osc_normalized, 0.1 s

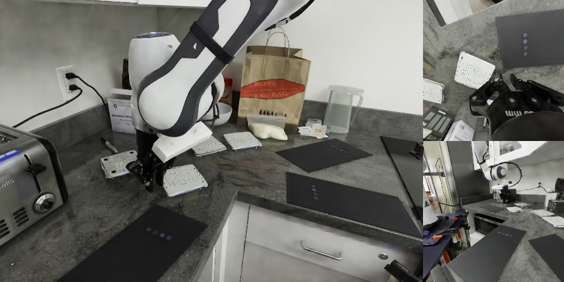R 556 316 67, 9 4 -99, -54 84 -1, 28. Camera 42 357 447, 84 -30 -46, -33 -95 3

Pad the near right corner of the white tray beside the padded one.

[-0.075, 0.037, -0.011, -0.010, 0.023, 0.062, 0.36]
